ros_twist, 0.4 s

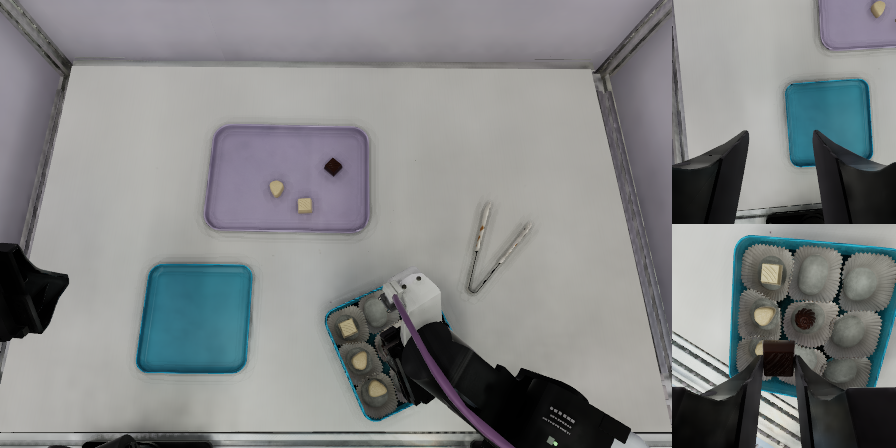R 161 -79 142, 42 41 -81, 51 -84 -16, 25. L 243 352 276, 75 -7 -66, -9 -100 1, 50. Camera 145 11 760, 32 0 -95, 0 -100 0

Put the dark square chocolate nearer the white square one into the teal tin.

right_twist: {linear: {x: -0.048, y: -0.038, z: -0.057}, angular: {x: -0.01, y: 0.05, z: -0.07}}
right_gripper: {position: 0.007}
left_twist: {linear: {x: 0.000, y: 0.000, z: 0.000}, angular: {x: 0.00, y: 0.00, z: 0.00}}
left_gripper: {position: 0.050}
